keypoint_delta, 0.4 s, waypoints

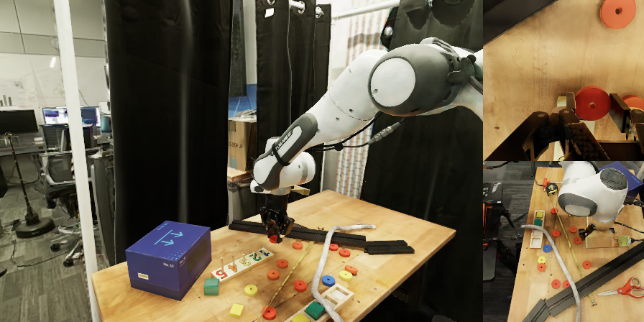R 104 476 820, -2 100 2, 65 3 -76, 36. Camera 537, -1 24 97, 100 2 0

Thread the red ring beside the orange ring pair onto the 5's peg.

R415459429527502496482499493
